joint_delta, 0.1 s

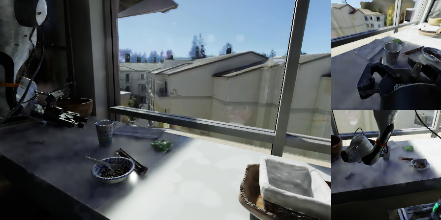R joints 27 37 27 -113 -85 92 -31, 521 276 115, 66 -67 -35, -71 -70 0, 87. Camera 5 -468 374, 84 49 -22, 51 -86 2

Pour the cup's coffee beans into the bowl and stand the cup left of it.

R500495498489498492504501
